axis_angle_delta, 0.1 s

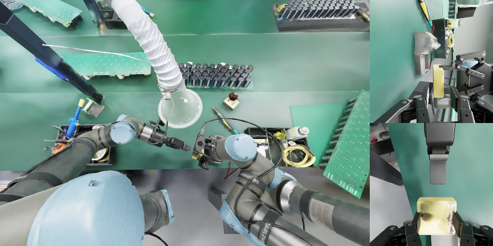R 264 -71 101, 10 29 -95, 95 -31 0, 56. L 286 -5 112, -29 -91 -31, -10 -29 95, 41. Camera 164 3 807, 34 0 -94, -1 -100 0

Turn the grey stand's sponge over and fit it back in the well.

right position: 0.0 0.0 0.0; rotation: 0.64 0.29 0.71 0.1; gripper: 5.6
left position: -0.6 -1.8 -0.8; rotation: -0.01 0.74 -0.67 0.5; gripper: 4.1
